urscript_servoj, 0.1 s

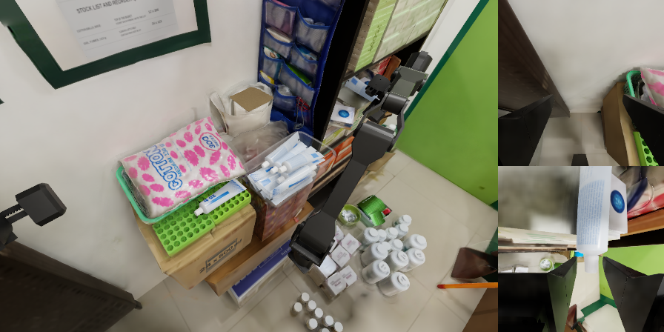R joints -76 138 126 -38 -14 -76, 194 -822 115, 39 -55 -74, -3 -81 59, 32. L joints 0 70 73 -44 1 0, 351 227 264, 74 -1 -67, -1 -100 2, 86. Camera -65 10 663, 48 -38 -79, -63 -78 0
servoj([-1.3203, 2.4057, 2.2063, -0.6643, -0.2427, -1.3343]) # right
rq_move(161) # right
servoj([0.0020, 1.2260, 1.2702, -0.7766, 0.0150, -0.0087]) # left
rq_move(0) # left

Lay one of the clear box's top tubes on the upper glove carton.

servoj([-1.3190, 2.4120, 2.2156, -0.6770, -0.2422, -1.3421]) # right
rq_move(167) # right
